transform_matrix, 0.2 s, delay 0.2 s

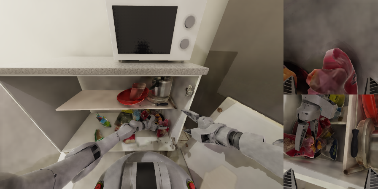R 391 -256 412, 82 20 -53, 52 12 85, 119. L 578 -186 156, 42 -81 -41, -85 -51 12, 114. Base. Camera 38 24 813, 86 -1 -51, -1 -100 0
right matrix: -0.234 0.519 0.822 0.391 0.972 0.124 0.199 -0.256 0.001 0.845 -0.534 0.412; gripper: 0.119
left matrix: 0.309 -0.852 0.422 0.578 -0.296 -0.508 -0.809 -0.186 0.904 0.125 -0.409 0.156; gripper: 0.114
base: 0.000 0.000 0.000

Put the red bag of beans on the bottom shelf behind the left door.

right matrix: -0.235 0.520 0.821 0.391 0.972 0.127 0.198 -0.256 -0.001 0.845 -0.535 0.412; gripper: 0.120
left matrix: 0.308 -0.852 0.422 0.581 -0.295 -0.508 -0.810 -0.194 0.905 0.125 -0.408 0.154
